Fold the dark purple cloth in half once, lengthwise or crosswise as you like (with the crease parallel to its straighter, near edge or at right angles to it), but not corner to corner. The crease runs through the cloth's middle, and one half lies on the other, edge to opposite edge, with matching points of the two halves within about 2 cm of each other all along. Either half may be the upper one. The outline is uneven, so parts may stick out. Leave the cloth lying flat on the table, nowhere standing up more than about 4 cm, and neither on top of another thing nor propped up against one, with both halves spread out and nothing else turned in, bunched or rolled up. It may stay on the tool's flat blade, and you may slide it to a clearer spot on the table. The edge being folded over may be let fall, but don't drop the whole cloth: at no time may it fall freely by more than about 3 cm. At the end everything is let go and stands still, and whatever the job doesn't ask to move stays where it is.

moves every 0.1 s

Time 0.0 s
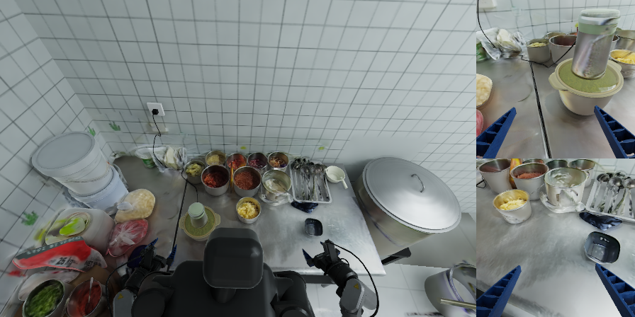C551 R596765328472558577594502533101e575736225 L415767335529528592595500470101e424730214

L499500499499500500500
L497501499498499500500
L493502497495498501495e480481494
L490503496492498501495e473474492
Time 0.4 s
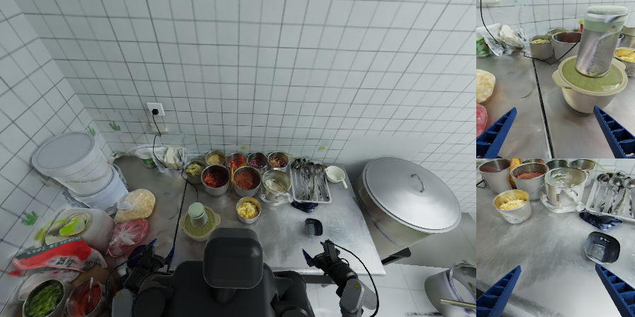C551 R596765328472558576594502533101e575736225 L413767334527531591596500472100e421728213

L488506493489497501490
L484506493487496502492
L480508491484495503487
L478510490482495503490
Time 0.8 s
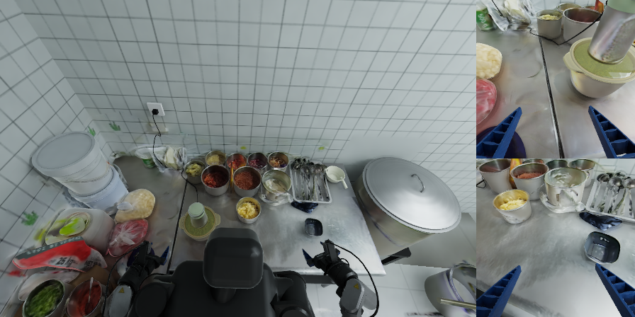C551 R596765328472558576594502533101e575736225 L405770331520551584598494481085e406714213

L478512489481495503485
L478514490481495504489
L479516491481496504485
L479516493481495503490e475498520
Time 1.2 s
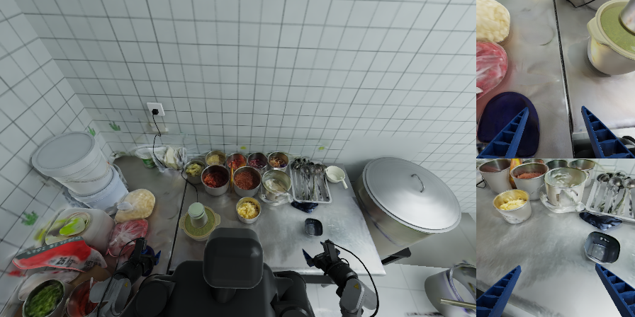C551 R596765328472558576594502533101e575736225 L396777326511573567599492492066e393704218

L480517495482495503485
L481519494481495503489
L484520495482494503485
L485520497483495503490
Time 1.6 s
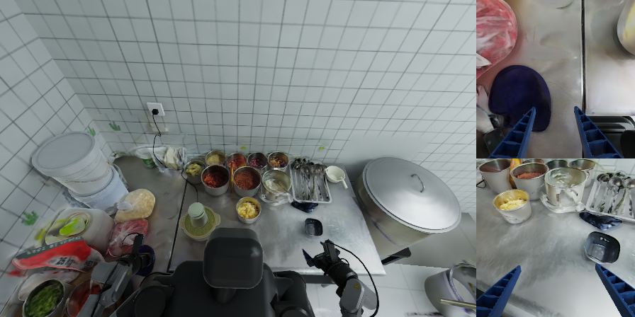C551 R596765328472558576594502533101e575736225 L389785323504589545600495503048e382705230

L490521497484496502488
L491520498485496502492
L494517499487496501490
L495514500489497501494
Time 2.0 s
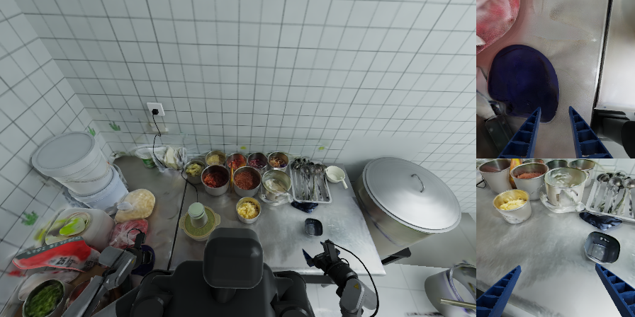C551 R596765328472558576594502533101e575736225 L386793322500597526599498510035e374706243

L497511500492498501494
L498510500493498501500
L499507499495498501500
L499504500
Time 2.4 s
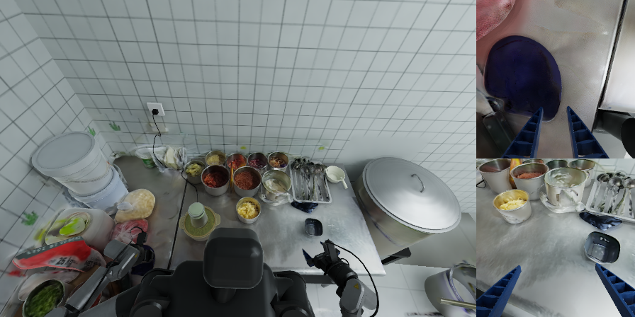C551 R596765328472558576594502533101e575736225 L385796321498598518599500513031e371706251

L499502500
hold
hold
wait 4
L502508498499502500500
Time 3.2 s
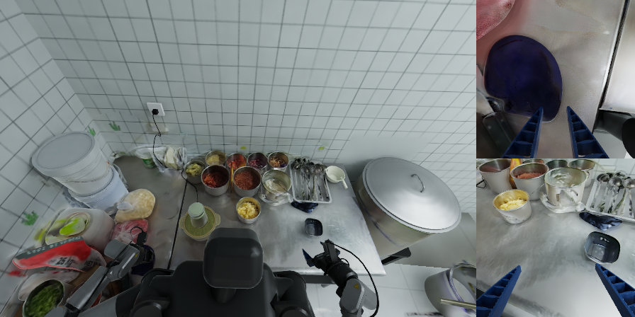C551 R596765328472558576594502533101e575736225 L385797321498598517599500513031e371707251

L504516495499505500500
L506525495500507499500
L506530495500507499500
L505527496500506500500
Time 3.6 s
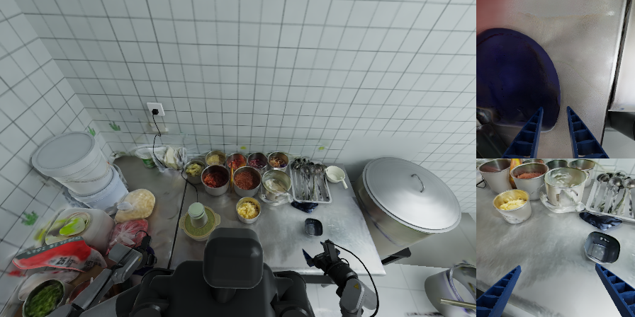C551 R596765328472558576594502533101e575736225 L386807319499599517600500503031e372710252

L504522498500505500500
L502514500500504499500
L501509501
L501504501501501499470
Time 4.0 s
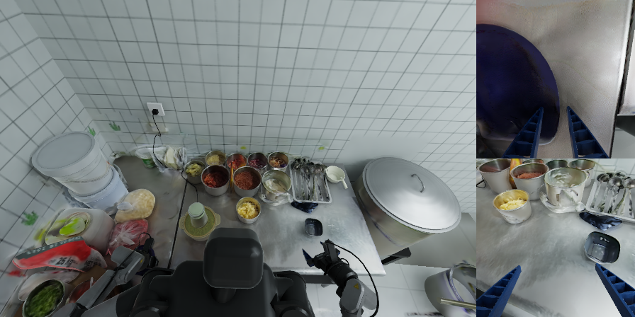C551 R596765328472558576594502533101e575736225 L387812319500599517600500498024e372713252

L502501501501500500470
L501500499500500500483
L502500499500500500493
L502500499500500499493
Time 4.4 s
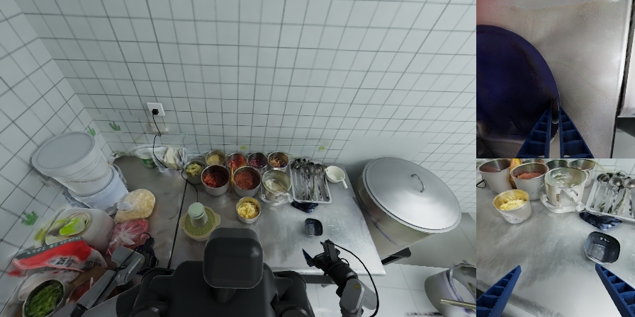C551 R596765328472558576594502533101e575736225 L387812319500598518600500498009e372714252

L502500499500500499493
hold
hold
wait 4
L502498500
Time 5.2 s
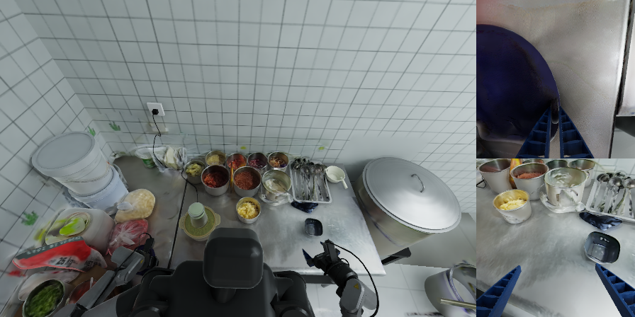C551 R596765328472558576594502533101e575736225 L387812319501598518600500498009e372713252

L505495500500501500493
L509487500499503500493
L510480500499505501493
L505473502500506501493
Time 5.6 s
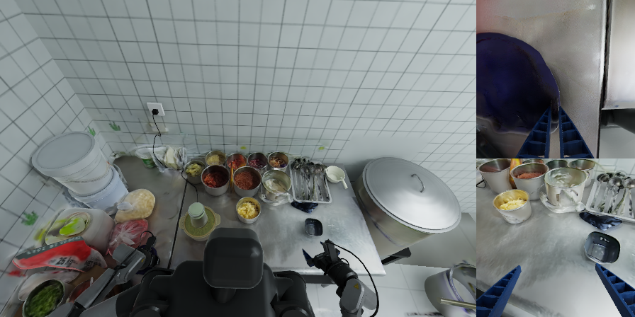C551 R596765328472558576594502533101e575736225 L390808319501598517600500495009e371711252

L499469503500506500493
L486473505500506500493
L476478506500506501493
L468486507500505501493
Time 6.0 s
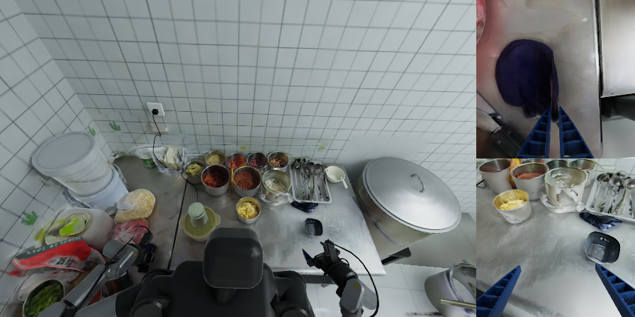C551 R596765328472558576594502533101e575736225 L385796322503598517599499484009e370702253

L467492508500505501493
L466499508500504501493
L466503508500505500493
L468510509500505500493
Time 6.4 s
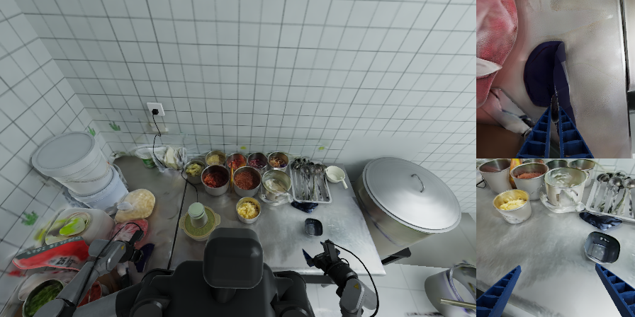C551 R596765328472558576594502533101e575736225 L371796324504598517597500477009e369700255

L470515508500505500493
L476518507500505500493
L480520507500504500493
L487518505500503500493
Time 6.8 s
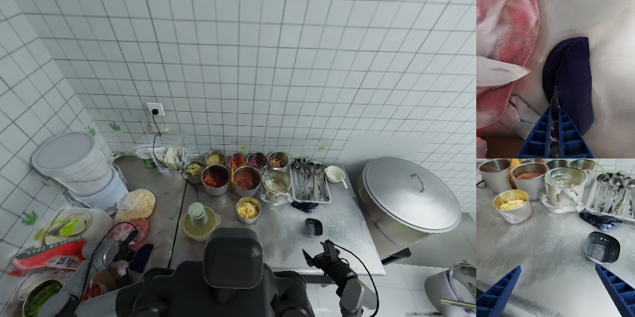C551 R596765328472558576594502533101e575736225 L362804327505598516595500470009e368704260

L491516504500503500493
L496511503
L498507502
L499503502
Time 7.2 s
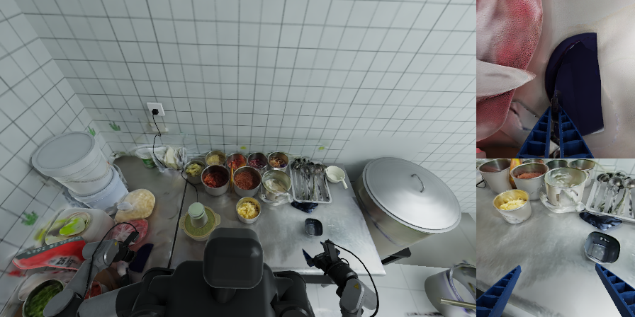C551 R596765328472558576594502533101e575736225 L360808327506598516595500468009e369708262

L499502501
hold
hold
hold
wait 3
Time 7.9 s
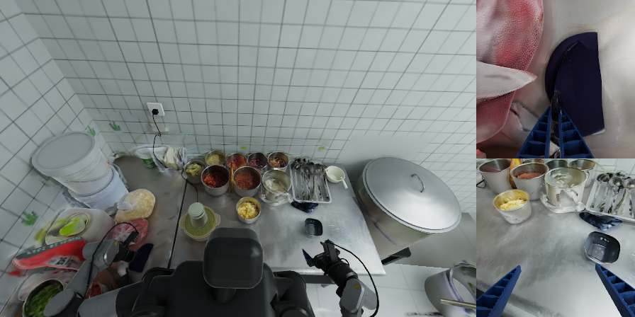C551 R596765328472558576594502533101e575736225 L360808328506598516595500468009e369708262

L500499500500500500521
L500499500500500500521
L501491500500500500518
L501483499500500500505
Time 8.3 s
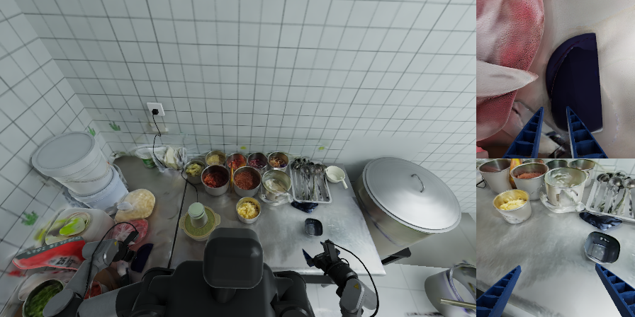C551 R596765328472558576594502533101e575736225 L360806328506598517595500468030e368706261

L505469496500501500509
L509460492499500500507
L513459488499500500510
L517463484499500500507
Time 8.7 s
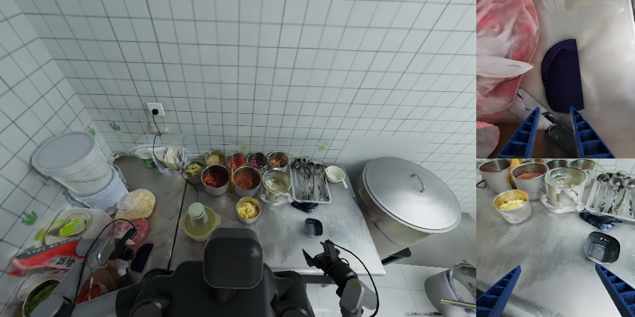C551 R596765328472558576594502533101e575736225 L364791325506598517595500468041e368697256

L514476486500500500506
L510486490
L505494493
L502498497
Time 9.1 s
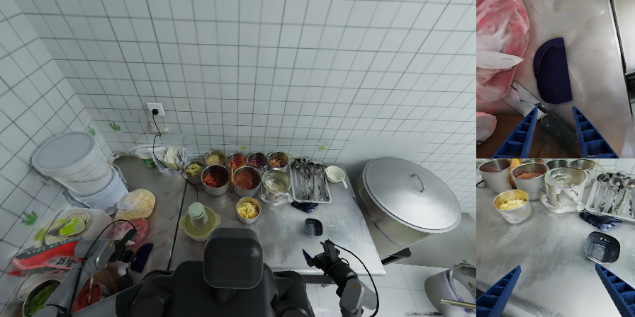C551 R596765328472558576594502533101e575736225 L367785322506598517595500468045e370695251

hold
hold
hold
hold
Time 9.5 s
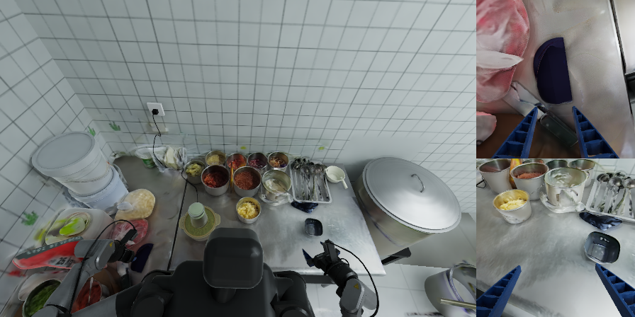C551 R596765328472558576594502533101e575736225 L368785322506598517595500468045e370695251

hold
hold
hold
hold
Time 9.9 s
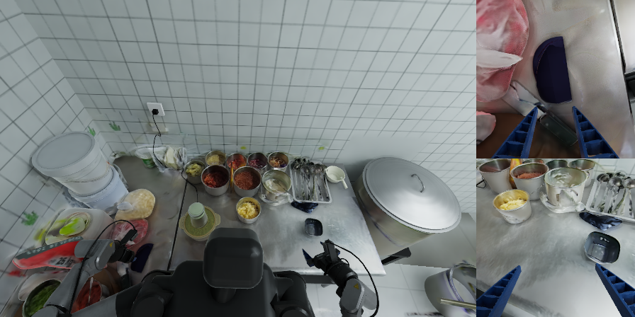C551 R596765328472558576594502533101e575736225 L368785322506598517595500468045e370695251

hold
hold
hold
hold
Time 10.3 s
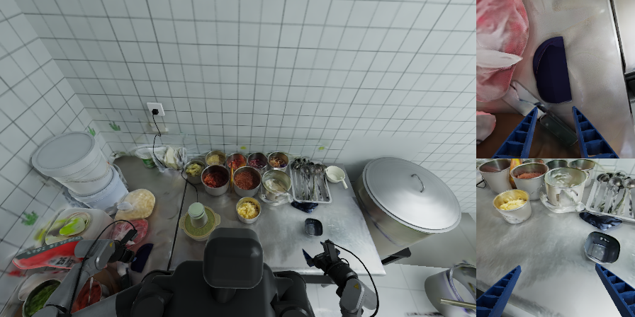C551 R596765328472558576594502533101e575736225 L368785322506598517595500468045e370695251

done
